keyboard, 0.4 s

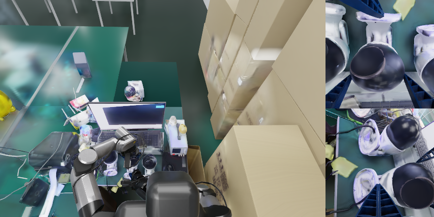R -185 1189 395, -59 59 55, 11 -61 78, 0. L -187 1146 499, -1 100 -1, -100 -1 -3, 88. Camera 1294, 2 77 63, 100 -3 0

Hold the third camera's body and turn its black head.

L> a1 e22 z13
